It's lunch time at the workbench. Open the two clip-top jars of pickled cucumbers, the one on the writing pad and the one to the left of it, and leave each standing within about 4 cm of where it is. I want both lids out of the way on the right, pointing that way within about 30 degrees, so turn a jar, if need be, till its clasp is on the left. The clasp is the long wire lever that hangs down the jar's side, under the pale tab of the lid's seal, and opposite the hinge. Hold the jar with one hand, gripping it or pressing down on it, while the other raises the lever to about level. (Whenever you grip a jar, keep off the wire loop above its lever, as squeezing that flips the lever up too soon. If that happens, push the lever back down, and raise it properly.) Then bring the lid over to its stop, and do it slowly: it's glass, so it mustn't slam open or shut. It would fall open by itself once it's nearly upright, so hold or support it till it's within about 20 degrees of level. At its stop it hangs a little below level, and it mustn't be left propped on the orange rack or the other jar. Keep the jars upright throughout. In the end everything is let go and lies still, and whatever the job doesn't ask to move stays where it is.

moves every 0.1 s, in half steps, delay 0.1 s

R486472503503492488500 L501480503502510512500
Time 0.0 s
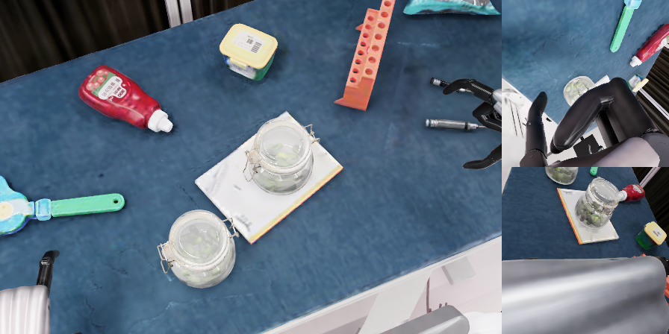C565 R581719367416555499473459587105e653653321 L439720303539574555476451584103e434648226

R470446505505484478500 L503462508503522525500
R449446507506480474500 L504462512504526528500
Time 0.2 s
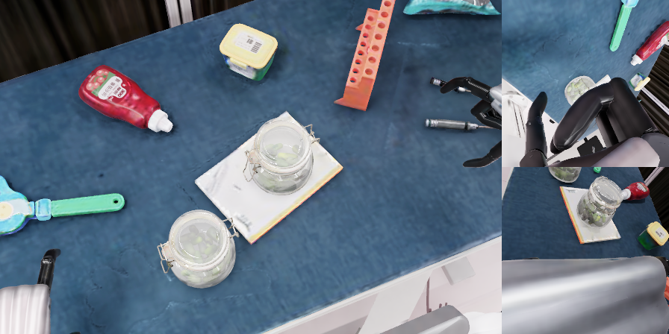C565 R580718367418558498470460587105e653651322 L439719303538575554479450584103e434648226

R439462507507480473500 L505474513502524527500
R450476501502486484500 L504484510501516518500
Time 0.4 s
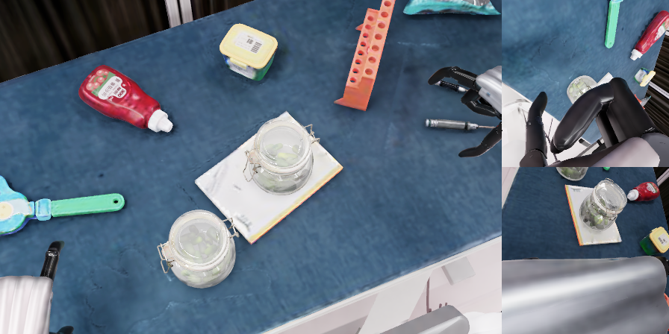C565 R574711368427568494458462582105e651641326 L440714304534579551496447585103e433643228

R448486500504488486500 L506486511502516516500
R438496502504486480500 L507486514503518519500
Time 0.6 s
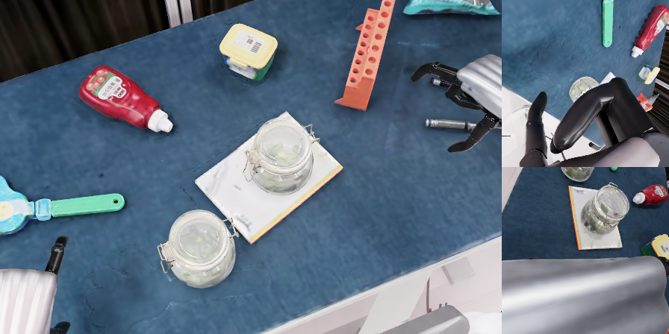C565 R569709368430571492453463580105e649638329 L440713305532581550502447585103e433642229

R426490500503486482500 L506484516503518519500
R426494500502486484500 L506486518503518519500
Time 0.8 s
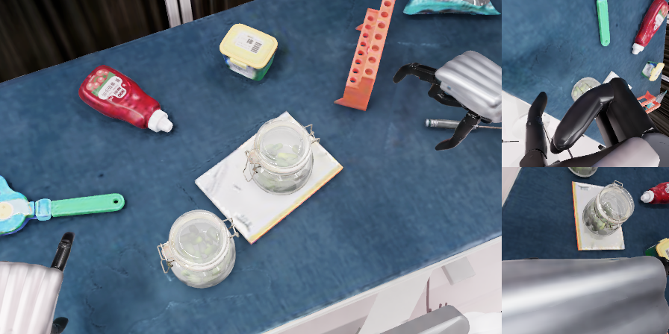C565 R562709368438578490445466576105e645636333 L441712307529583548513447584103e433640231

R423500498502486484500 L507486520502518520500
R423502498504486484500 L509486519502518520500
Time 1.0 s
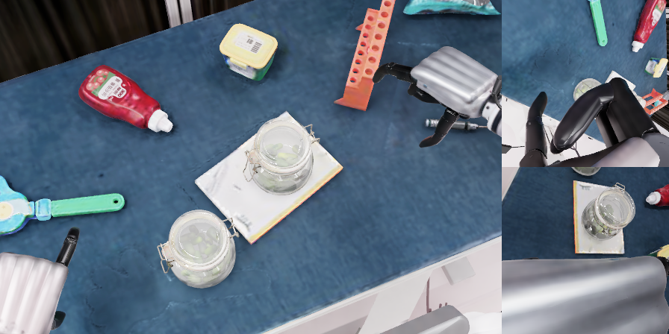C565 R555709369444582488440469573105e640634337 L441710308527584547522447582103e432639233

R422504495502486486500 L509488521502518520500
R424508496502486484500 L509490521502520520500
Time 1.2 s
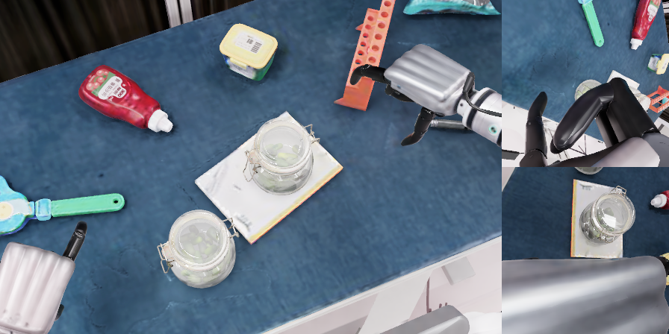C565 R548709369450585487434472570105e634634342 L442709310523586546531449580103e432637235

R424508496502484484500 L510490524503520519500
R424514496503484482500 L510492524502518520500
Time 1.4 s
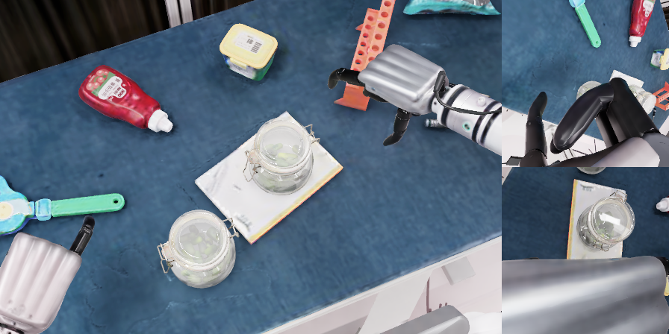C565 R541711369456589486429475566105e626633346 L443708313520587545540450577103e432636237

R424516496506484481500 L511492524502518520500
R427516493503484482500 L511492524503518519500
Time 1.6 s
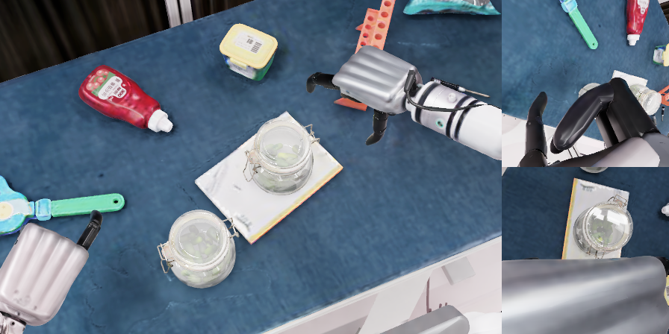C565 R534712369463592486424480562105e618632349 L444707315517588545548453574103e431635239

R429522494504484480500 L512494529503520523500
R428526496506482476500 L515494532503522525500
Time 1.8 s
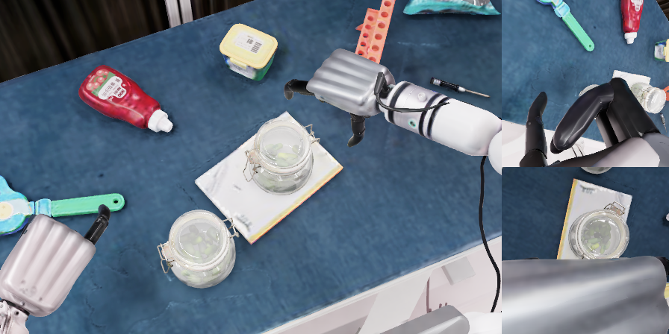C565 R527714369471595485420484558105e609630351 L445707317513588545556456570103e431633242

R445520492503484482500 L511494524501518518500
R459526494504484480500 L513496527502518520500
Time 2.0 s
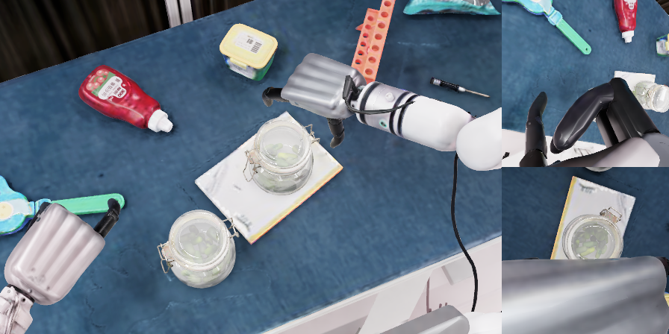C565 R522717369478596486416489554105e602629351 L447706320510589545563460566103e431632244

R466542494507482473500 L516498535502524527500
R475528492503488482500 L522496542503528529500
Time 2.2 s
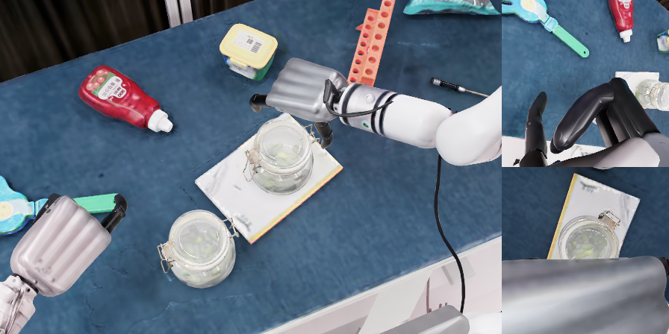C565 R517720369488598487412496548105e595627351 L448706323506589544572465560103e432631247

R488508493500494496500 L522498542505528530500
L522500540503526529500
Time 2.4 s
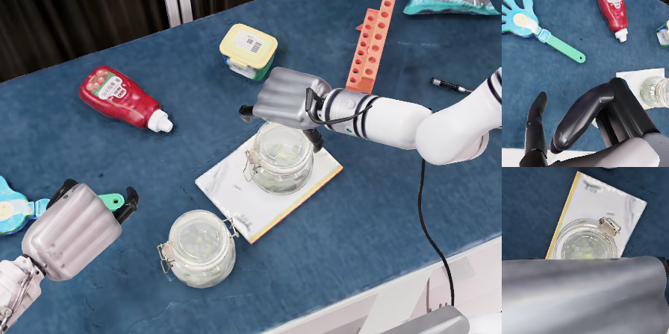C565 R515722367493599487410500544105e590627350 L450706326502589545579471554103e432629250

L522500542503526529500
L522500540505528530500
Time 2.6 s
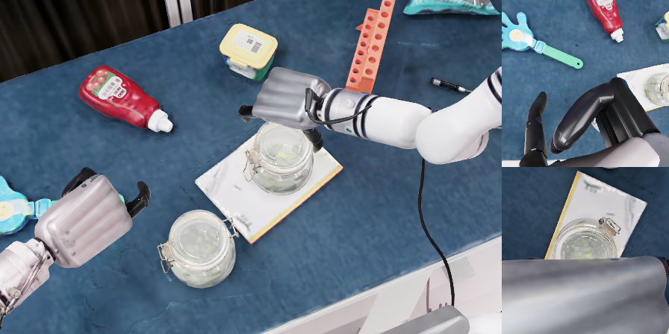C565 R514722367493599487410500544105e590627350 L453706331496589546588481544103e433627255

L523502538505528530500
L524504536503528529500
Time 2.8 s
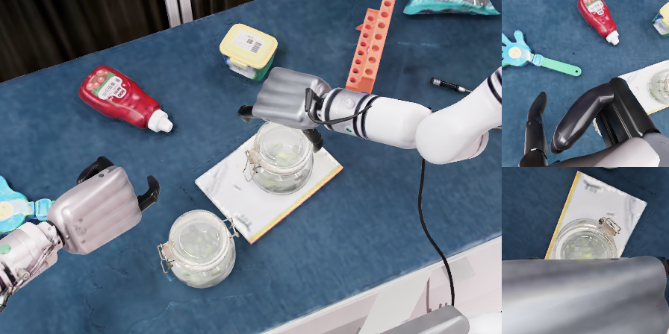C565 R514722367493599487410500544105e590627350 L455706335491587548593491535103e434625259

L524504536503526529500
L523506533503526529500
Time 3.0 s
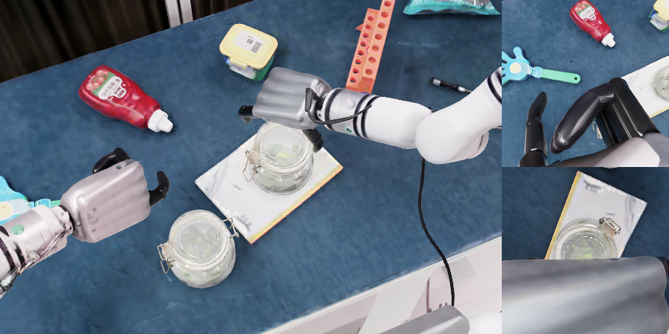C565 R514722368493599487410500544105e590627350 L457706339487585551597500526103e436624263

L524508532503528529500
L524508530504528532500
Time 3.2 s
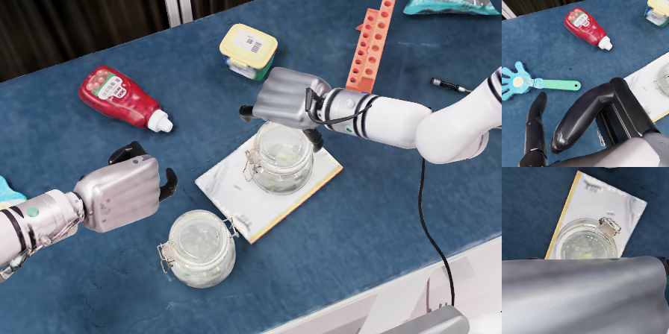C565 R514722368493599487410500544105e590627350 L460707343483583553598510516103e437622267

L524508525503526529500
L514506514501516518500
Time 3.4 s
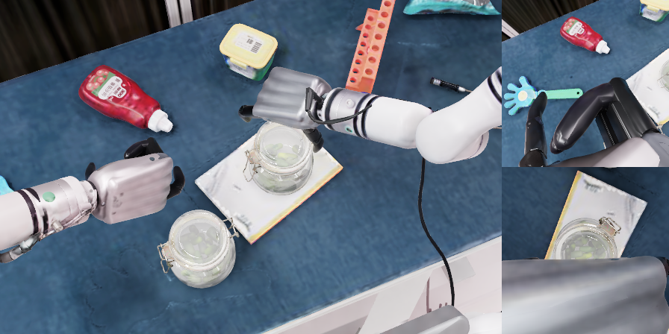C565 R514722368493599487410500544105e590627350 L462708346479580556598521507103e439621271

L512506512502514516500
L513508510501516518500
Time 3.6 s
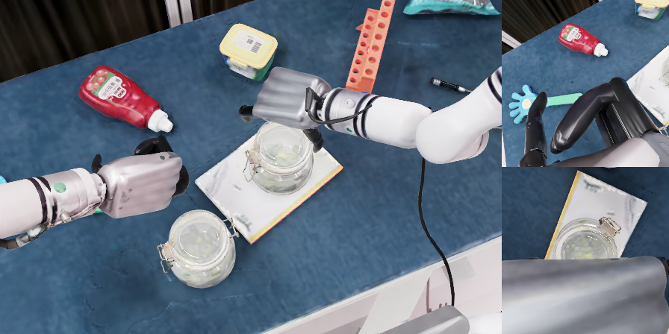C565 R514722368493599487410500544105e590627350 L464708347477578558596527502103e441619273

L517504511502516516500
L510504508502510512500
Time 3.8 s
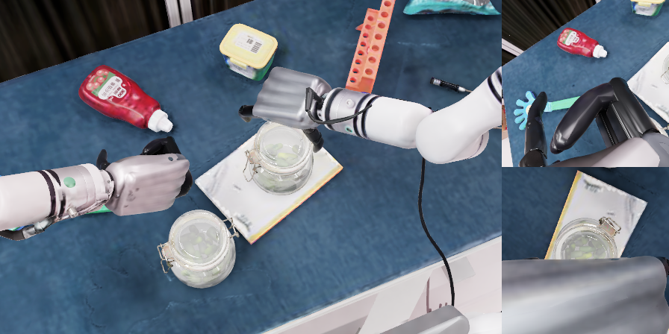C565 R514722368493599487410500544105e590627350 L465708348476576560594533496103e442618275

L508506506500508511500
L511506505501512513500
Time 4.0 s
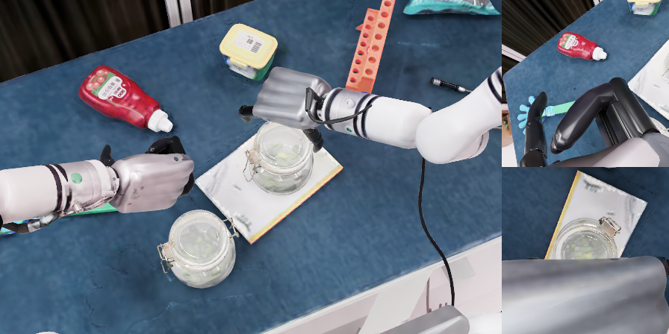C565 R514722368493599487410500544105e590627350 L466709349475575561593536493103e443618276

L513506505501514513500
L511506505500514515500
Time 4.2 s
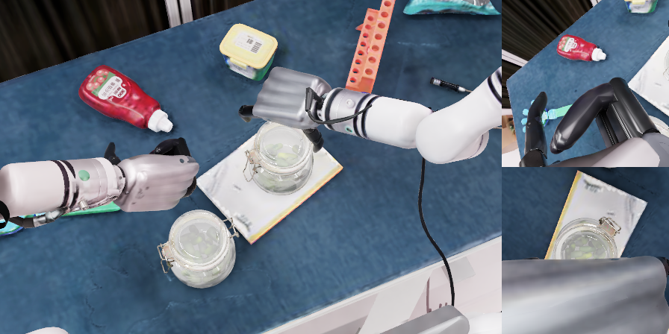C565 R514722368493599487410500544105e590627350 L467709350474574562591541490103e445617278

L507504505500508511500
L504500502
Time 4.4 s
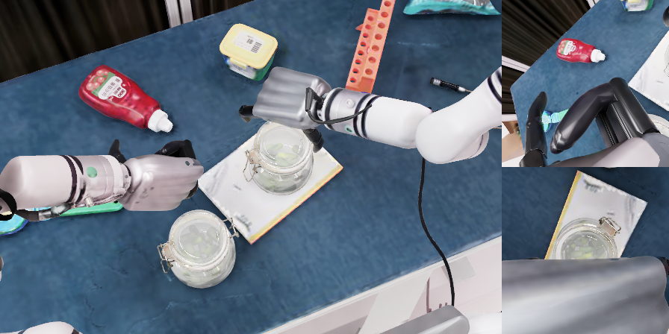C565 R514722368493599487410500544105e590627350 L468710350473572564588545486103e446616279

hold
hold
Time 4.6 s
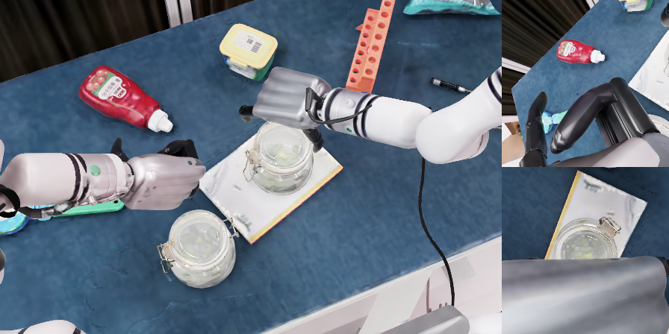C565 R514722368493599487410500544105e590627350 L469710350473572564588546485103e446615279

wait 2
R503514499
R504528500
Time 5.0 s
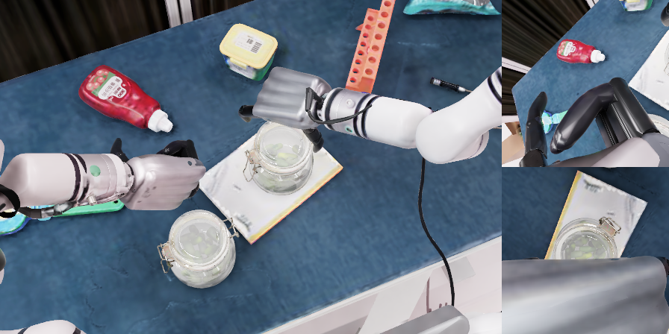C565 R514722368493599487410500544105e590627350 L469710350473572564588546485103e446615279

R503536497
R501536498
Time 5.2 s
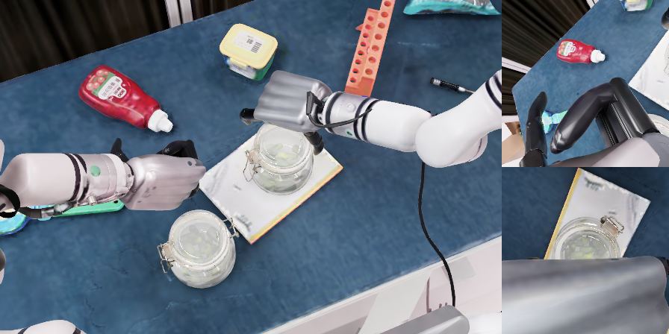C565 R515726368493599487410500544105e590630351 L469710350473572564588546485103e446615279

R499532497
R501528498
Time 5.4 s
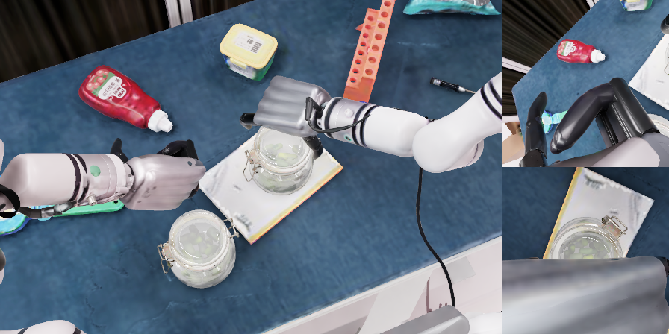C565 R515728368493599487410500544105e590632351 L469710350473572564588546485103e446615279

R500516500500502500473
R500506500500502500473
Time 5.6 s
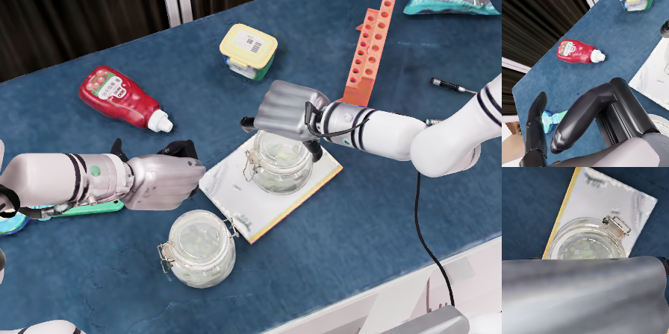C565 R515731368494599487410500544098e589635352 L469710350473572564588546485103e446615279

R498500499500500500491
R499500497500500500495
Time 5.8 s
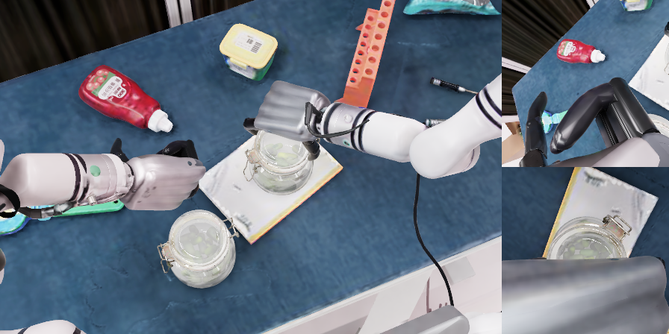C565 R515732368493599487410500545088e589636352 L469710350473572564588546485103e446615279

R499500497500500500495
R499500497500500500495
R499492497500500500505
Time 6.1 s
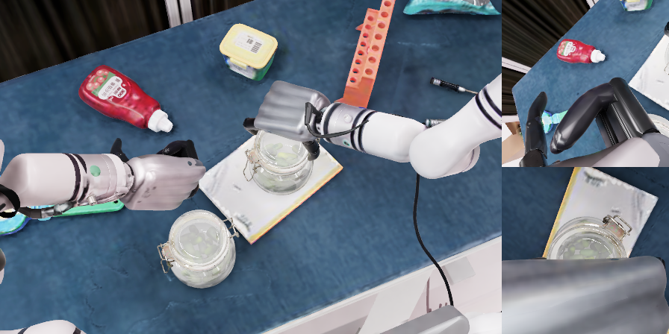C565 R515732368493599487411500545088e589636352 L469710350473572564588546485103e446615279

R499482497
R499480508500514500500
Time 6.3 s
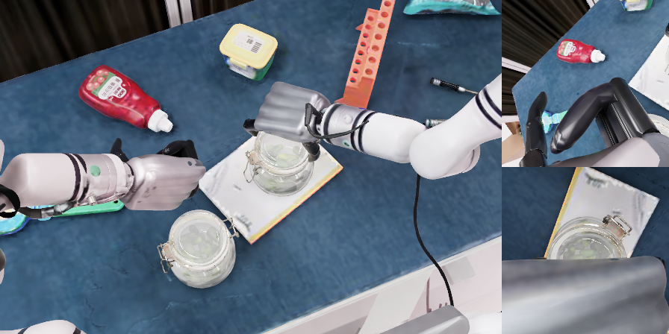C565 R515732367494599486411501545088e588635351 L469710350473572564588546485103e446615279

R499482519502530501500
R497486518504534502500
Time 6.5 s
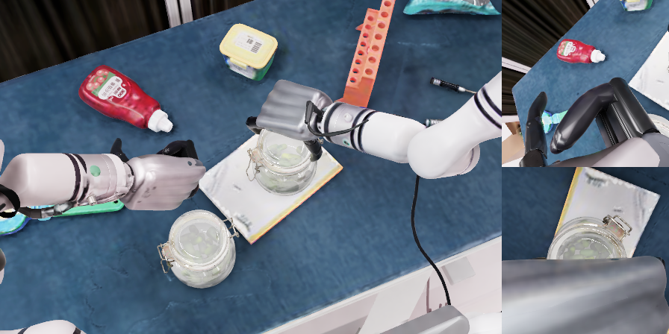C565 R516731368494599486414502551088e586634351 L469710350473572564588546485103e446615279

R495490513503534503500
R495496513503528503500
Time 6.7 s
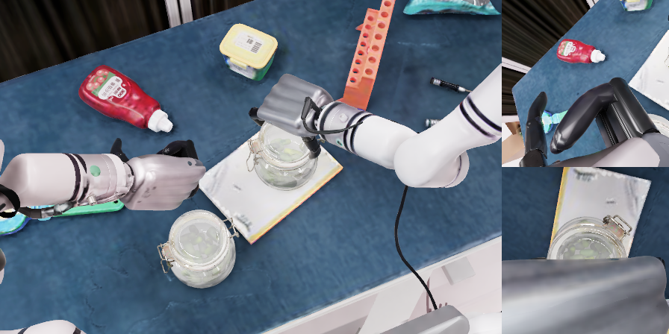C565 R517730369492599488421502561088e582634350 L469710350473572564588546485103e446615279

R495500513504522502500
R496500509502514501500
